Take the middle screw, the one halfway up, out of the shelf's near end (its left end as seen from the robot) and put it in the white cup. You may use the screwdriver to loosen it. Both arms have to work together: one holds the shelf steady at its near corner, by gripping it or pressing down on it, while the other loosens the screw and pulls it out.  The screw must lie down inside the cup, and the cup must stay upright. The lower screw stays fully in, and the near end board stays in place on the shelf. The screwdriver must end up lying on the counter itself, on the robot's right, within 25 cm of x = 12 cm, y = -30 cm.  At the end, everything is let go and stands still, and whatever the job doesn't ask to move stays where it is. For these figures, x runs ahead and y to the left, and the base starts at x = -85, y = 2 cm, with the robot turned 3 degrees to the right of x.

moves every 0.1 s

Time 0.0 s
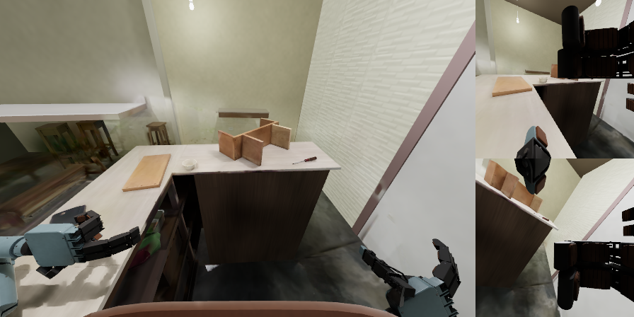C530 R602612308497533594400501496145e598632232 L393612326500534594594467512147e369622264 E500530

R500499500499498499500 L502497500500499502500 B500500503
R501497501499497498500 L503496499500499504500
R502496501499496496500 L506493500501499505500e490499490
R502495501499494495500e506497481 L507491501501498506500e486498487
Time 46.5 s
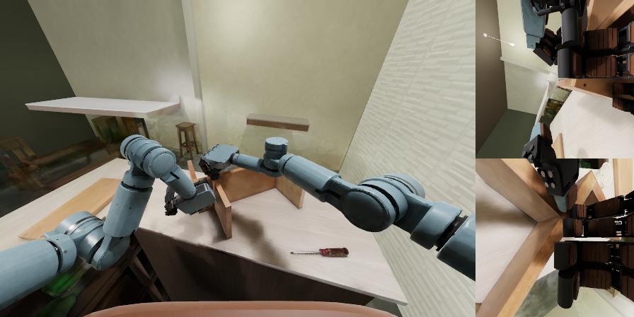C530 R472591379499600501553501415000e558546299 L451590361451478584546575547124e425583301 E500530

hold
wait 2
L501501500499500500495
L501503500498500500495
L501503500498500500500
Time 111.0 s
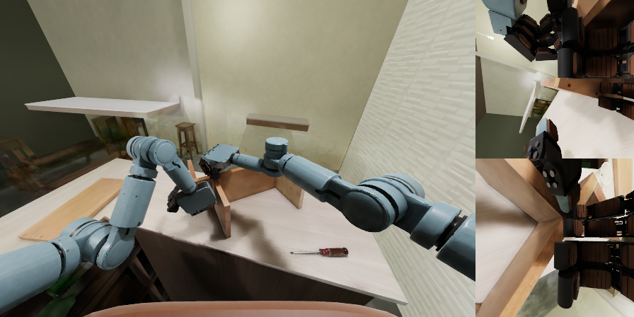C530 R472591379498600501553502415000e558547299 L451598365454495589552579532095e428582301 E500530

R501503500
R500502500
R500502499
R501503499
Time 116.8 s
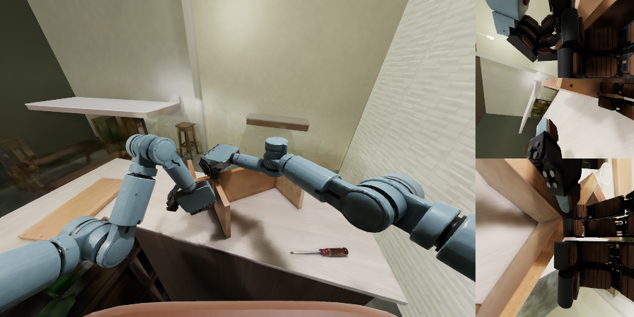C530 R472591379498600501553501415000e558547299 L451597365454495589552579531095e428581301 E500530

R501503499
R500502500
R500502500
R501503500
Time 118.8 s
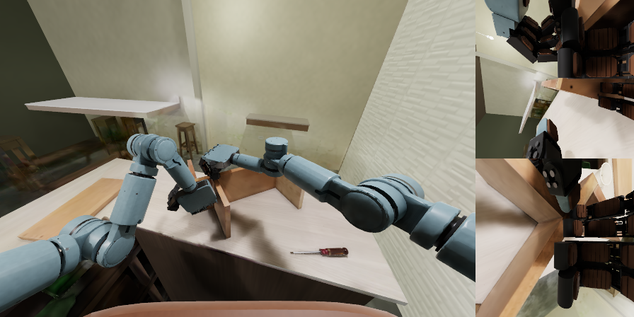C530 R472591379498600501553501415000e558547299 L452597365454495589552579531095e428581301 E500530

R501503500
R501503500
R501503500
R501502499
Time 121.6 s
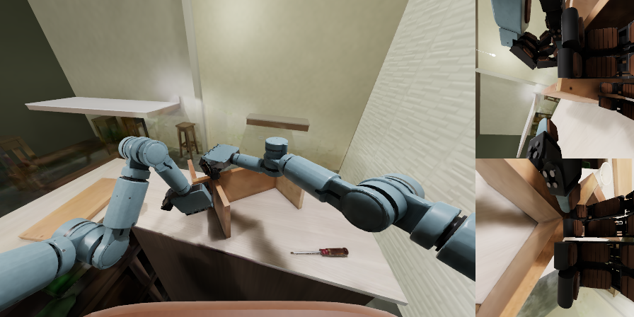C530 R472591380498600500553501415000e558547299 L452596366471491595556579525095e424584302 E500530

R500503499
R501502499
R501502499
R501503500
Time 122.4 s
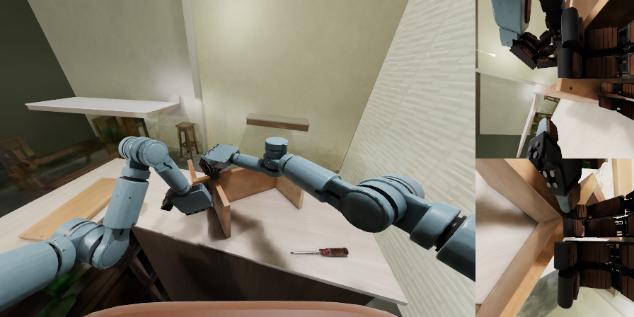C530 R472591380498600500553501415000e558547299 L452596366471491595556579525095e424584302 E500530

R501503500
R501502499
R500502499
R500503500
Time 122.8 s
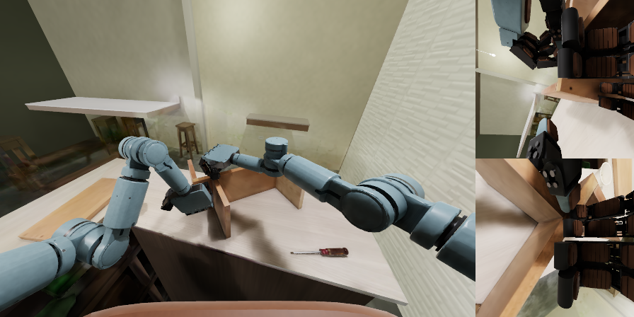C530 R472591380498600500553501415000e558547299 L452596366471491595556579525095e424584302 E500530

R501503500
R501502499
R501502499
R501503499
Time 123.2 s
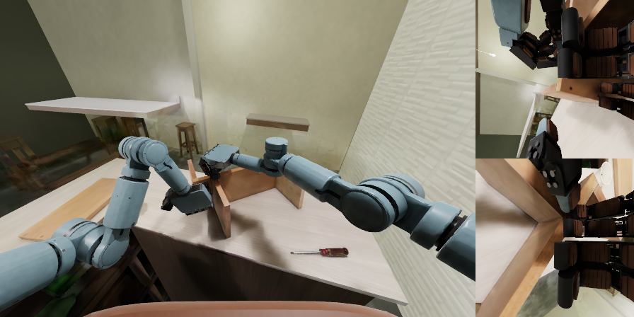C530 R472591380498600501553502415000e558547299 L452596366471491595556579525095e424584302 E500530

R500503500
R500502500
R501503500
R501503499
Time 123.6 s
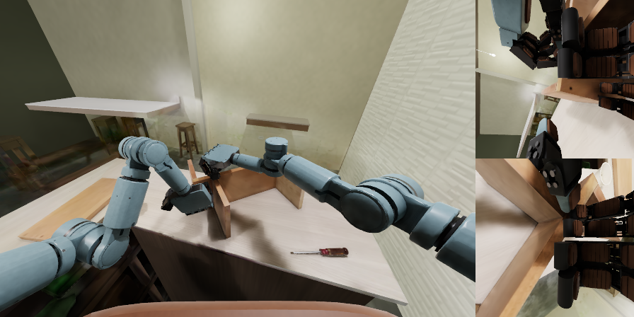C530 R472591380498600501553501415000e558547299 L452596366471491595556579525095e424584302 E500530

R501502499
R501502499
R500503500
R500503500
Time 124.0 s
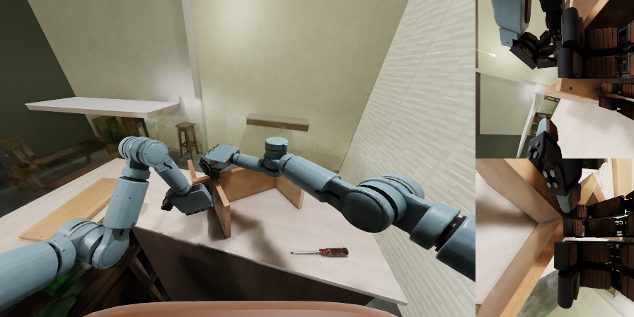C530 R472591380498600500553501415000e558547299 L452596366471491595556579525095e424584302 E500530

R501502500
R501502499
R501503499
R501503500
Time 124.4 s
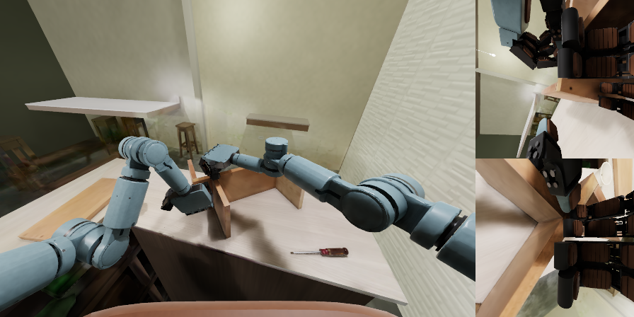C530 R472591380498600501553501415000e558547299 L452596366471491595556579525095e424584302 E500530

R501502500
R500502499
R500503499
R501503500 L499500499
R501502500 L498500499
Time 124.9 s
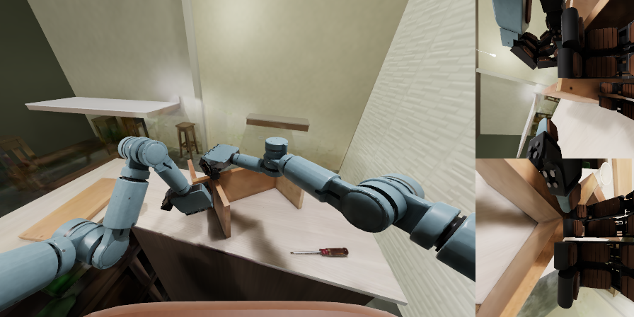C530 R472591380498600500553501415000e558547299 L451596366471491595556579525095e423584302 E500530

R501502499 L498501499
R501503499 L498501498
R500502500 L498500499
R500502500
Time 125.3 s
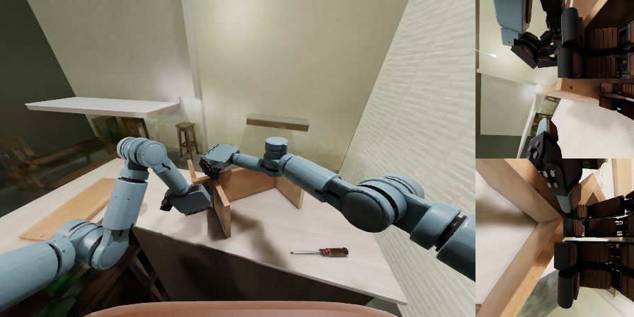C530 R472591379498600500553501415000e558547299 L451596366471490595556579525095e423584302 E500530

R501503499
R501503499
R500502500
R501502500
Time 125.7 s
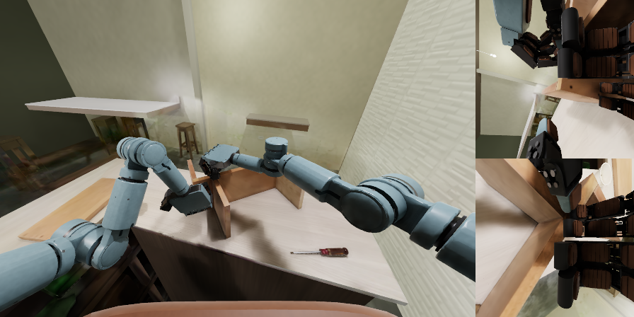C530 R472591379498600500553501415000e558547299 L451596366471490595556579525095e423584302 E500530

R501503499
R501503500
R500502500
R500502499
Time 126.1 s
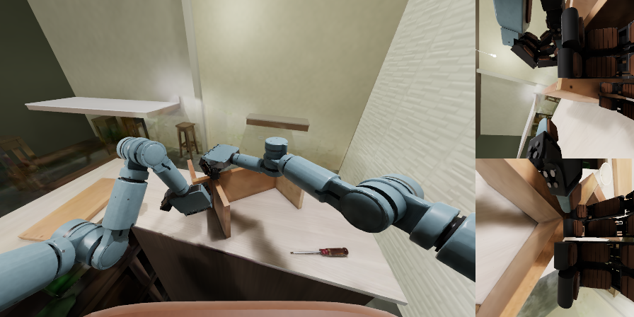C530 R472591379498600500553501415000e558547299 L451596366471490595556579525095e423584302 E500530

R501503499
R501503500
R501502500
R501502499
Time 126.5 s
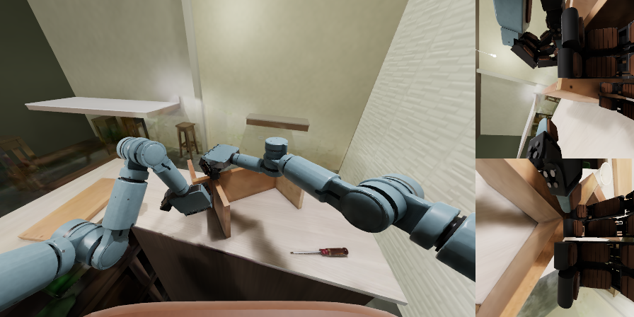C530 R472591379498600501553501415000e558547299 L451596366471490595556579525095e423584302 E500530

R501503499
R500503499
R500502500
R500502500
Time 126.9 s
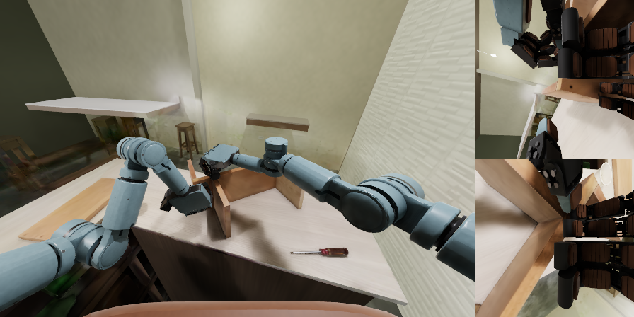C530 R472591379498600500553501415000e558547299 L451596366471490595556579525095e423584302 E500530

R501503500
R501503499
R501502499
R501502499 L499501499
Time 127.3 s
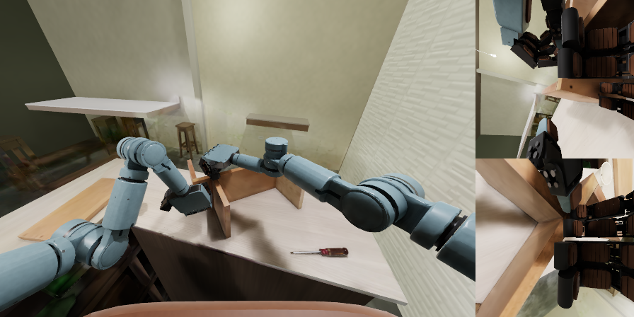C530 R472591379498600501553502415000e558547299 L451596366471490595556579525095e423584302 E500530

R500503500 L498501499
R500502500
R501503500
R501503499
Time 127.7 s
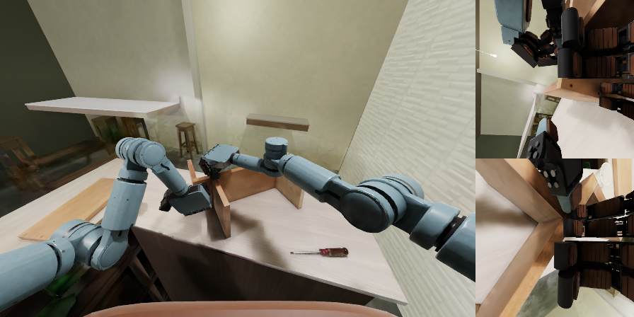C530 R472591379498600501553501415000e558547299 L450596366471490595556579525095e423585302 E500530

R501502499
R501502500
R500503500
R500503499
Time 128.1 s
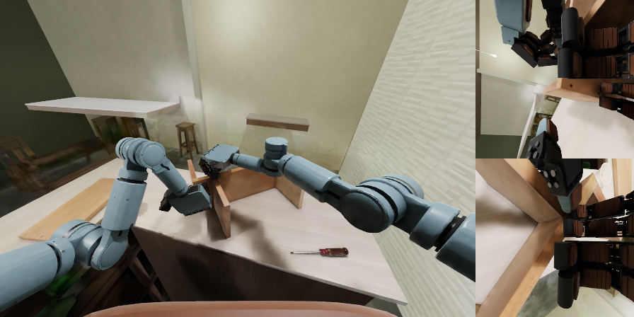C530 R472591379498600501553501415000e558547299 L450596366471490595556579525095e423585302 E500530

R501502499
R501502499
R501503500
R500503500
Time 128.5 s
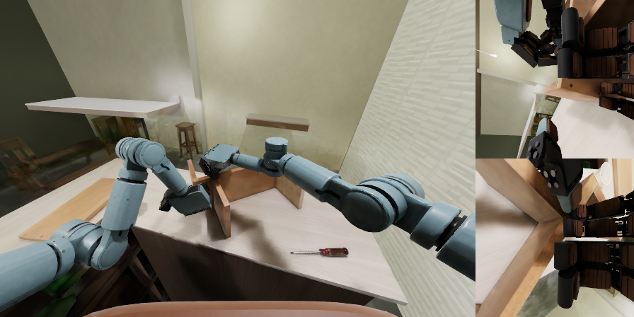C530 R472591379498600500553501415000e558547299 L450596366471490595556579525095e423585302 E500530

R500502499
R501502499
R501503499
R500503500
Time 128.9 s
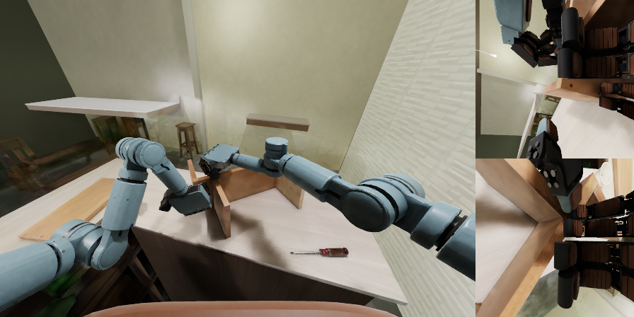C530 R472591379498600500553501415000e558547299 L450596366471490595556579525095e423585302 E500530

R500502500
R501503500
R501503499
R501502499
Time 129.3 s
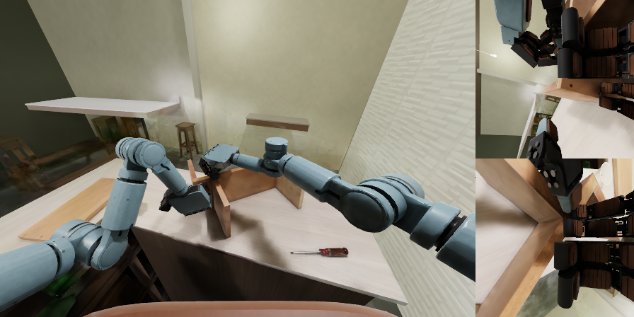C530 R472591379498600501553502415000e558547299 L450596366471490595556579525095e423585302 E500530

R501502499
R501503500
R500503500
R500502499
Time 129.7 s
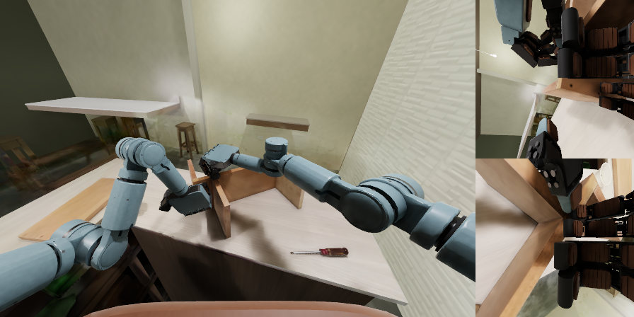C530 R472591379498600500553501415000e558547299 L450596366471490595556579525095e423585302 E500530

R501502499
R501503500
R501502500
R501503499
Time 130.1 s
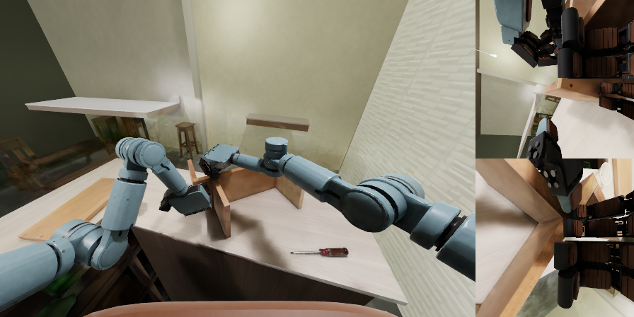C530 R472591379498600501553502415000e558547299 L450596366471490595556579525095e423585302 E500530

R500503499
R500502500
R501502500
R501503500
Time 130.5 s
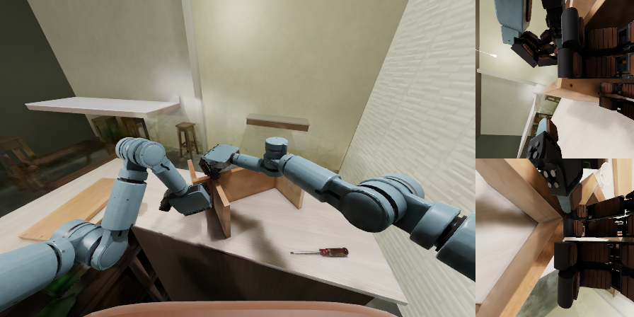C530 R472591379498600500553501415000e558547299 L450596366471490595556579525095e423585302 E500530

R501503499
R501502499 L500500501
R500502500 L500500502
R500503500 L499500502
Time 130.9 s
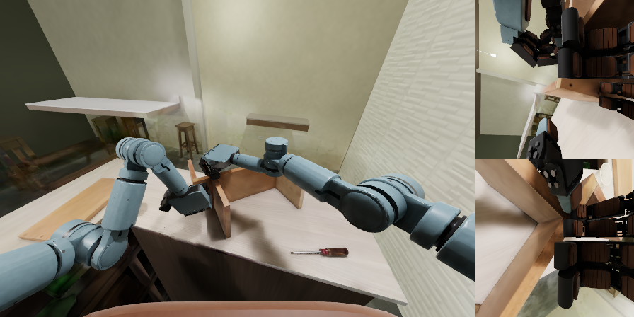C530 R472591379498600500553501415000e558547299 L450597366471490595556579525095e422585302 E500530

R501503499 L499499502
R501502499
R501502500
R500503500
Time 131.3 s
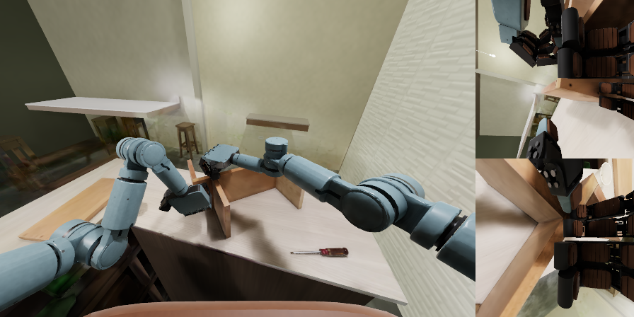C530 R472591379498600500553501415000e558547299 L450597366471491595556579524095e422585302 E500530

R500503499
R501502499
R501502500
R501503500
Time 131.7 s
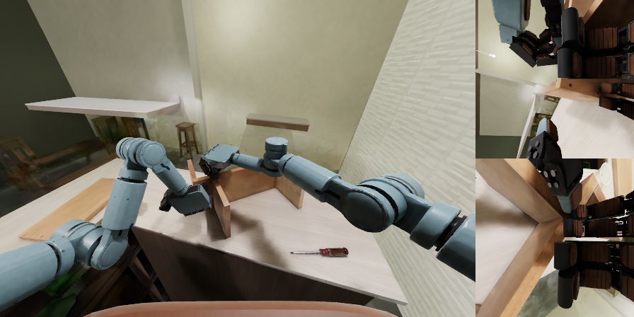C530 R472591379498600500553501415000e558547299 L450597366471491595556579524095e422585302 E500530

R500503499
R500502499
R501502500 L501500498
R501503500 L502500496
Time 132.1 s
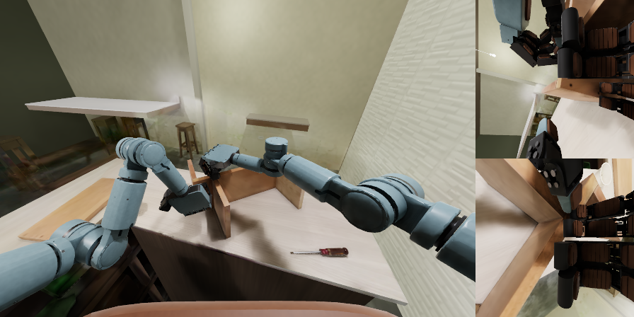C530 R472591379498600500553501415000e558547299 L450596366471490595556579525095e423585302 E500530

R501503500 L502500497
R501502499 L501500497
R501502499 L501500497
R500503500 L501500498
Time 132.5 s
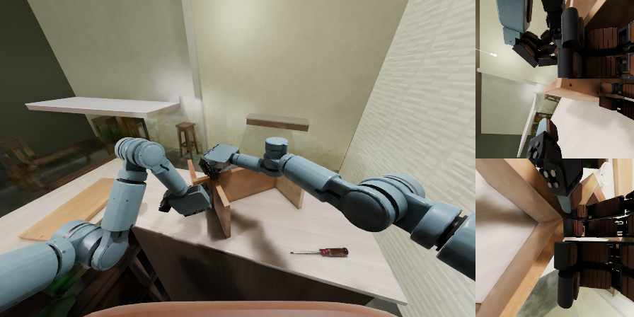C530 R472591379498600501553501415000e558546299 L450596365470490595556579526095e423585302 E500530

R500503500 L501499499499495500500
R501502499 L501498499498490499500
R501502499 L502498498497490499500
R500503500 L501498498497490499500
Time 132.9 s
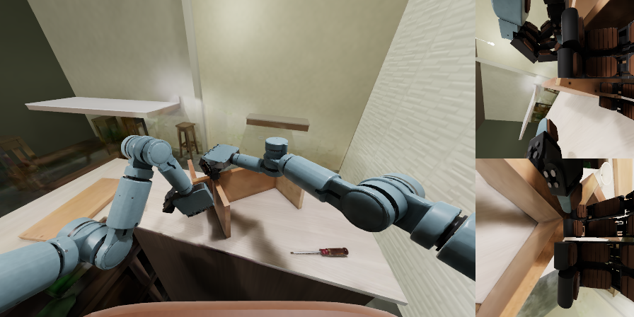C530 R472591379498600500553501415000e558546299 L450596363457494590553580530095e427583301 E500530

R500503500 L501498500499494499500
R501502500 L501499502
R501502499 L499500503
R501503499 L499500503
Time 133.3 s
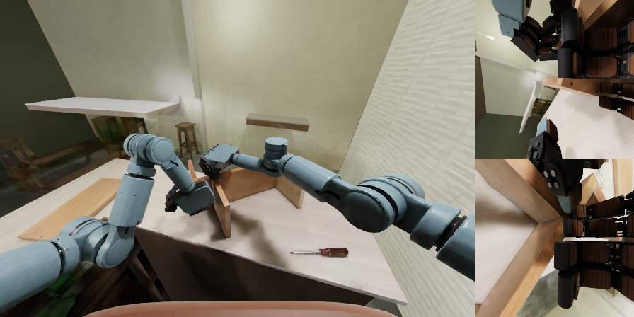C530 R472591379498600501553501415000e558547299 L451596364454495589552579531095e428581301 E500530

R501503499
R500502500 L499500501
R500502500 L499500502
R501503500 L499499503
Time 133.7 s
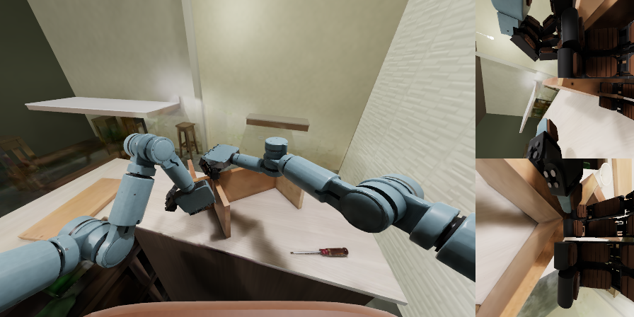C530 R472591379498600500553501415000e558547299 L450596365454495589552579531095e428581301 E500530

R501503499
R501503499
R501502500
R500502500
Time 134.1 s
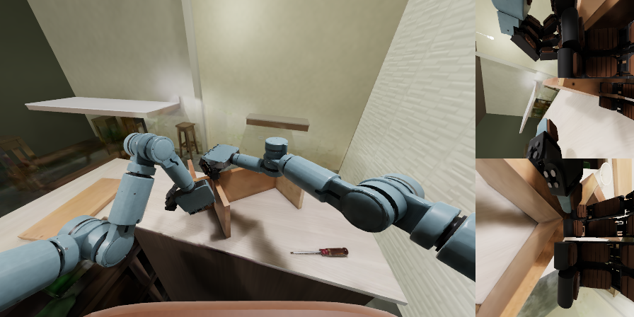C530 R472591379498600500553501415000e558547299 L450596365454495589552579531095e428581302 E500530

R500503499
R501503499
R501502500
R500502499
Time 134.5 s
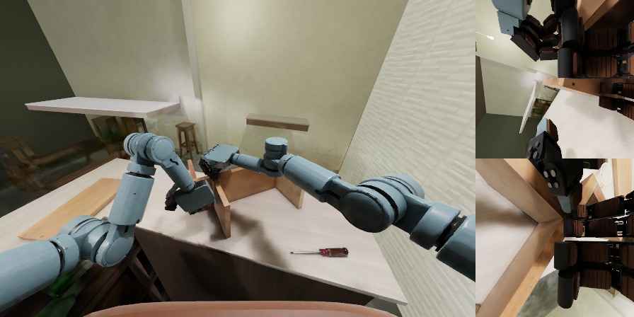C530 R472591379498600500553501415000e558547299 L450596365454495589552579531095e428581302 E500530

R501503499
R501503500
R500502500
R500502499
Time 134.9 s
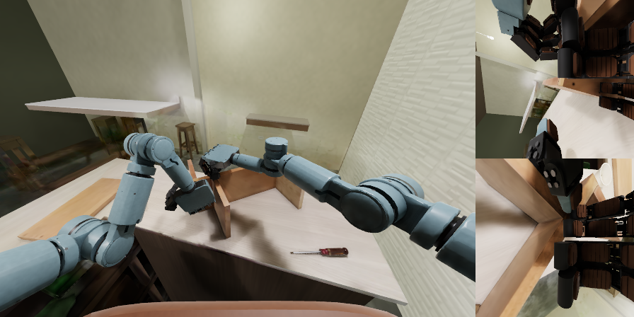C530 R472591379498600500553501415000e558547299 L450596365454495589552579531095e428581302 E500530

R501502499
R501503500
R501503500
R501503500
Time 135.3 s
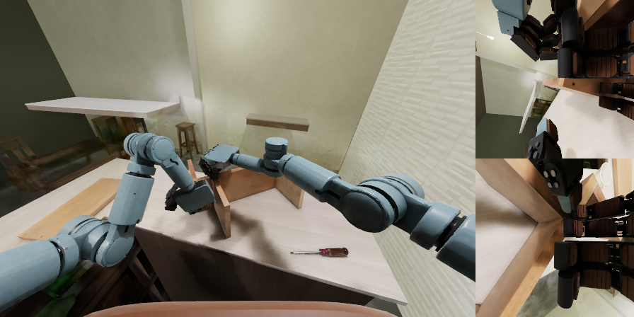C530 R472591379498600500553501415000e558547299 L450596365454495589552579531095e428581302 E500530

R501502499
R500502499 L501500498
R500502500 L501500496
R501503500 L502501496
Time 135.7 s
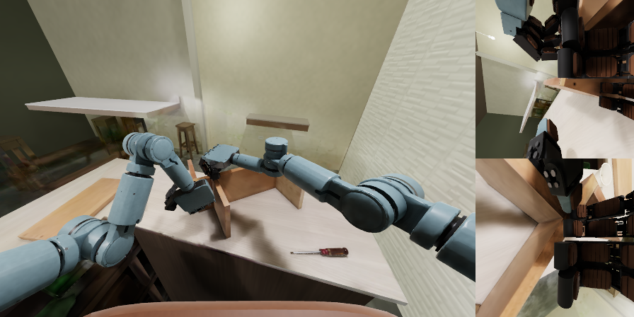C530 R472591379498600500553501415000e558547299 L450595365454495589552579532096e428581302 E500530

R501503500 L502500497
R500502499 L501500497
R500502499
R501503500 L500498500
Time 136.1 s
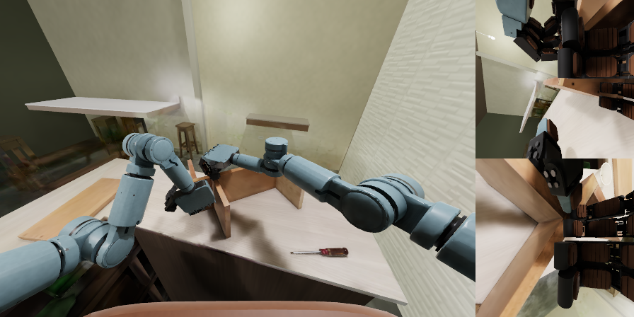C530 R472591379498600500553501415000e558547299 L451595364454495589552579532095e428581301 E500530

R501503500 L500496500
R501502499 L500499500
R501502499 L499500501
R501502500 L499500502
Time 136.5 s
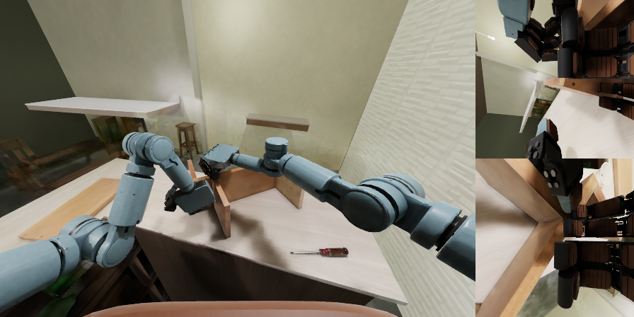C530 R472591379498600501553501415000e558546299 L451595364454495589552579532095e428581301 E500530

R500503500 L499500502
R500503499 L499500501
R501502499 L499500502
R501502500 L499500502
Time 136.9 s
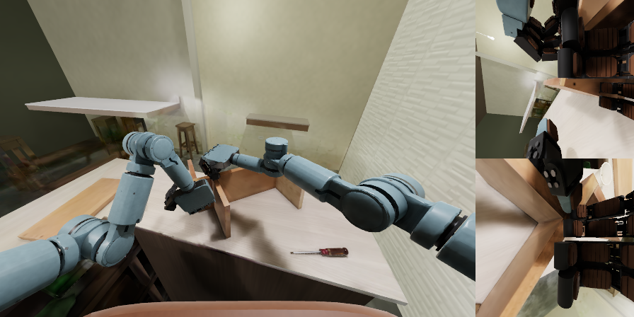C530 R472591379498600500553501415000e558547299 L450595364454495589552579531095e428581302 E500530

R501503500 L499500502
R500503499
R500502500
R501502500
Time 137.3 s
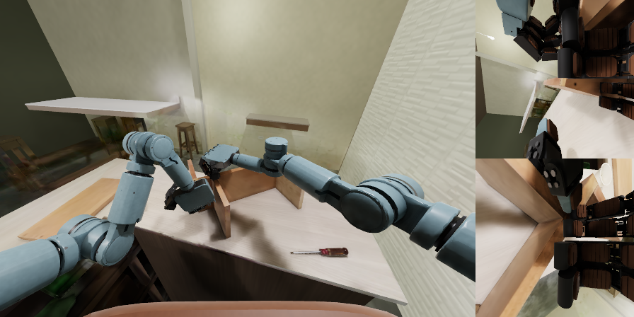C530 R472591379498600500553501415000e558547299 L450595365454495589552579531095e428580302 E500530

R501503499
R501503499
R501502500
R500502500
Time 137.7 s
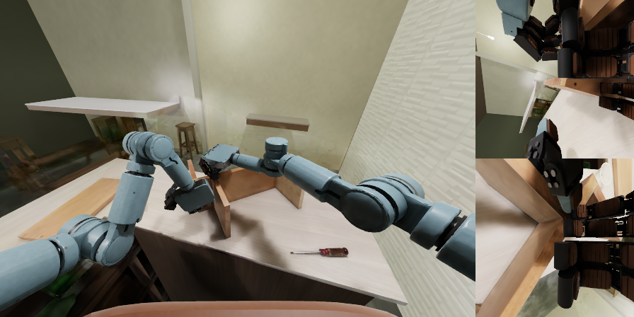C530 R472591379498600500553501415000e558547299 L450595365454495589552579531095e428580302 E500530

R500503499
R501503499
R501502500
R500502500
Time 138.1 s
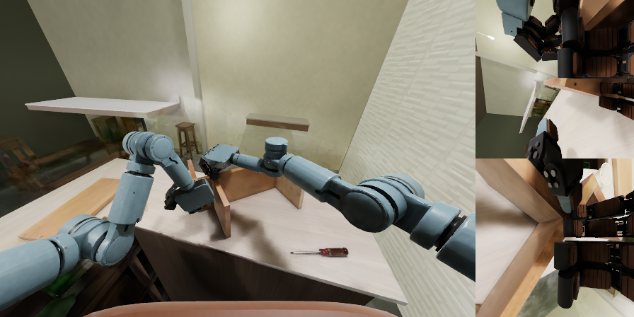C530 R472591379498600500553501415000e558547299 L450595365454495589552579531095e428580302 E500530

R501503500
R501503499
R500502499
R501502500
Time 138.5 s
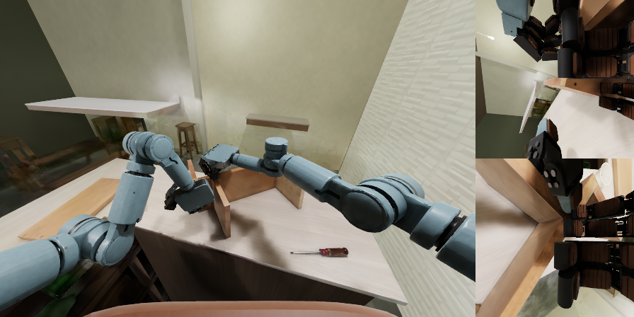C530 R472591379498600500553501415000e558547299 L450595365454495589552579531095e428580302 E500530

R501503500
R501503500 L500498500
R501502500 L501496500
R500502499 L500498501
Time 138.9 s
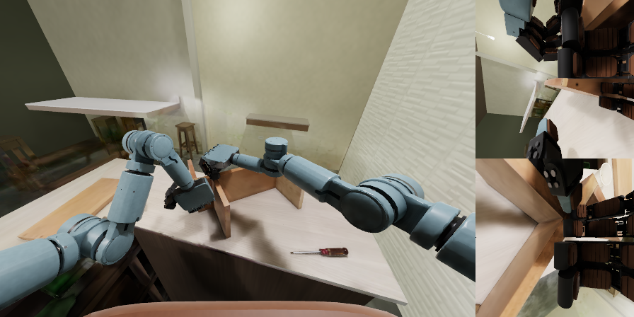C530 R472591379498600500553501415000e558547299 L450594365454495589552579532096e428580302 E500530

R500503499 L499499502
R501503499 L499499502
R501502500 L499500502
R501502500 L499500502
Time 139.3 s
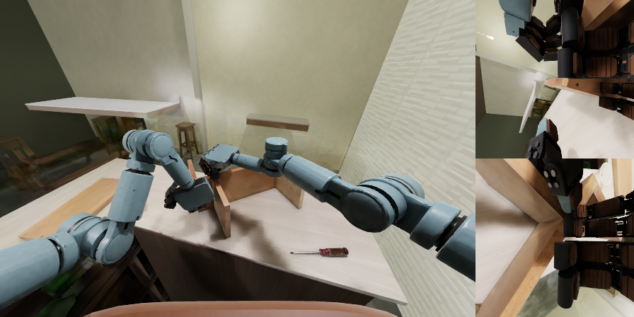C530 R472591379498600501553501415000e558547299 L450594365454495589552579531096e428579302 E500530

R501503500 L499499502
R500503499
R500502499
R501502499
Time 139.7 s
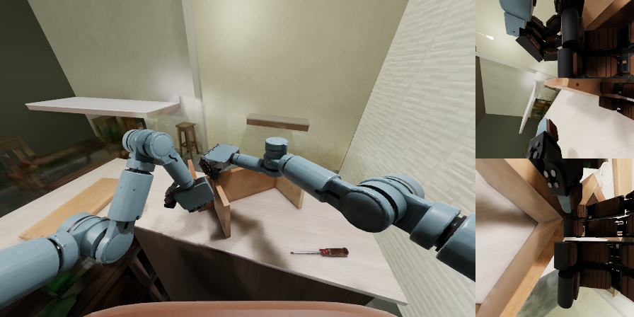C530 R472591380498600501553502415000e558547299 L450594365455495589552579531096e428579302 E500530

R501503499
R501503500
R500502500
R500503499
